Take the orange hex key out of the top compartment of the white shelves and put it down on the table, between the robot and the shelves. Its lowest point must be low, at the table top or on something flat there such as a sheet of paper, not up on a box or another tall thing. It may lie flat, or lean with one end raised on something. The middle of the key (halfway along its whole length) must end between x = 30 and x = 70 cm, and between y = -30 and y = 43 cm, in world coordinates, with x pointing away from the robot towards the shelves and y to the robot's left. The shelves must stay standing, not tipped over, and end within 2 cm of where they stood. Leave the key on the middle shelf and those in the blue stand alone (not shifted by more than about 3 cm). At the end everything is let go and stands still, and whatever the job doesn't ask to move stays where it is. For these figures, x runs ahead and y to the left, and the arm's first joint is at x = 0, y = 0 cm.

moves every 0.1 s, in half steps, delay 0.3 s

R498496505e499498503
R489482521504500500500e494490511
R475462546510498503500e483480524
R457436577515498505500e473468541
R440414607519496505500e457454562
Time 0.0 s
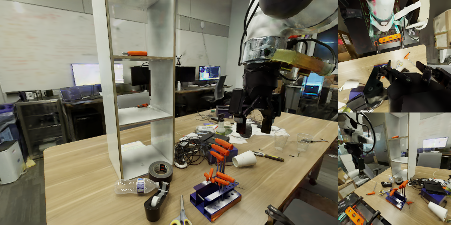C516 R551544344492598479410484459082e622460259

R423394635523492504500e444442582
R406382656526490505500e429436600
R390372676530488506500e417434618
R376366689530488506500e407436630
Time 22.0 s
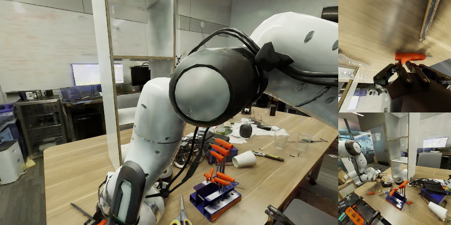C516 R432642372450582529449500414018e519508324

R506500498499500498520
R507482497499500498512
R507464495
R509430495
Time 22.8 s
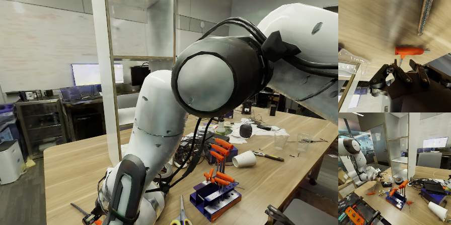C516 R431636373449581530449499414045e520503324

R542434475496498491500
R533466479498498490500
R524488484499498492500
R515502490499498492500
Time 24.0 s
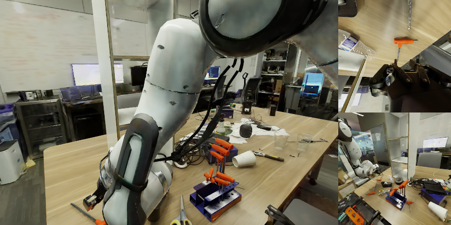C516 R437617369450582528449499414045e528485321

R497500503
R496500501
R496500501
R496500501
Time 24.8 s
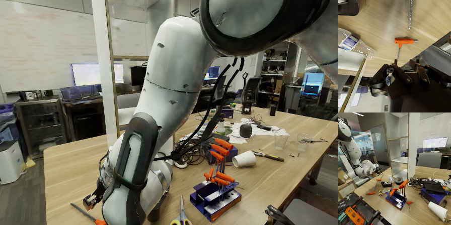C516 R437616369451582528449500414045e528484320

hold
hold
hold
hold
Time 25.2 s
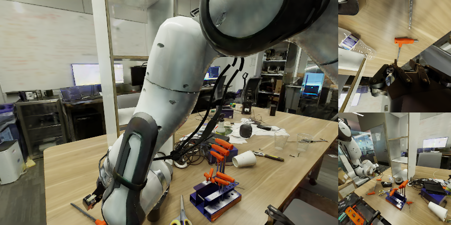C516 R437616370451582528449499414045e528484320

hold
hold
hold
hold
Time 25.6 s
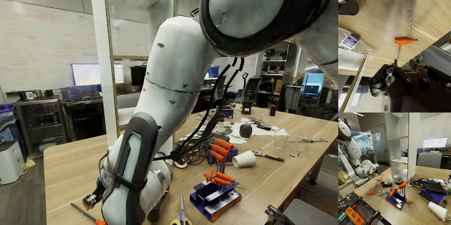C516 R437616370451582528449499414045e528484320

done
